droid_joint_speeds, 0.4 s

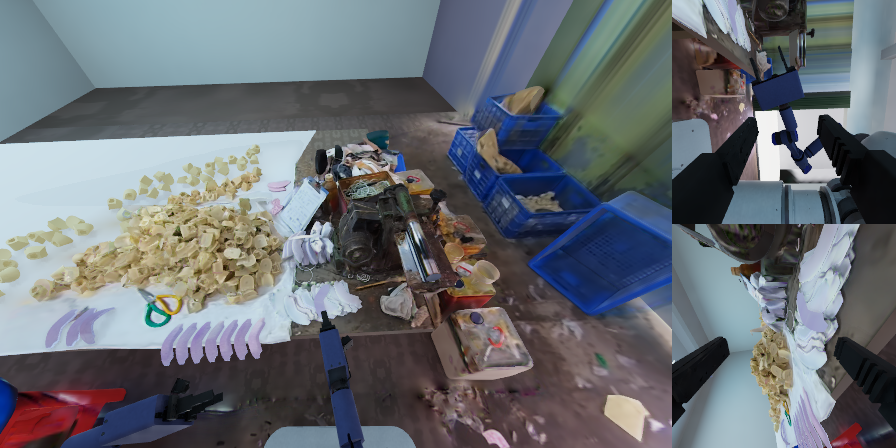R joints -86 110 57 -86 54 -20 9, 500 34 85, 93 23 -29, -28 -7 -96, 82. L joints 42 25 -5 -103 -21 -48 -94, 339 268 143, 32 -95 0, 0 0 100, 45. Base. Camera 292 1 738, 66 0 -75, 0 -100 -1

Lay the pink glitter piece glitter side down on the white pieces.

done
